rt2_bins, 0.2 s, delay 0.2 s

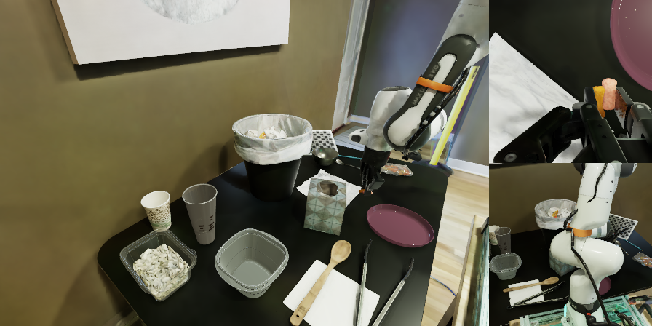R 395 -177 79, 2 -1 -100, -65 76 -3, 20. Camera 207 601 566, 62 -62 -47, -72 -70 -3

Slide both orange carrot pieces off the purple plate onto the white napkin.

0 144 125 128 128 128 115 254
